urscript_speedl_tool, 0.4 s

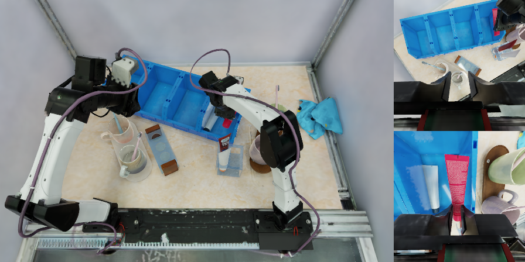R 106 854 545, 33 85 40, 90 -16 -42, 20. L -219 644 462, 38 69 62, 85 -1 -52, 45. Camera 964, -2 87 49, 100 3 0

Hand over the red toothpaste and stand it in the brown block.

speedl(in_tool([0.020, -0.014, -0.086, 0.38, 0.36, -0.16]), a=5) # right
rq_move(255) # right
speedl(in_tool([0.000, 0.000, 0.000, 0.00, 0.00, 0.00]), a=5) # left
rq_move(117) # left
